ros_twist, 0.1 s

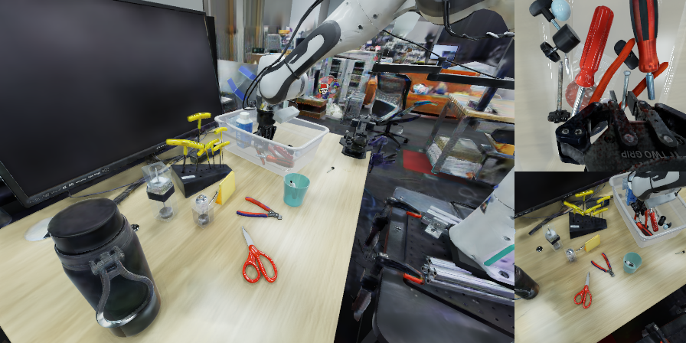R 688 -97 30, -1 0 -100, 6 100 0, 24. Camera 303 578 420, 43 -72 -54, -83 -55 6

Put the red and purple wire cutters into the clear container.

twist: {linear: {x: 0.000, y: 0.000, z: 0.000}, angular: {x: 0.00, y: 0.00, z: 0.00}}
gripper: {position: 0.024}
